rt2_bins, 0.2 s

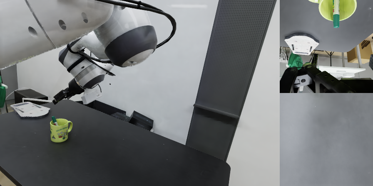R 529 343 220, -14 69 -71, -98 -20 0, 88. Camera -29 -363 549, 86 43 -28, 47 -87 13

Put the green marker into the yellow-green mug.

0 129 128 127 128 128 128 0
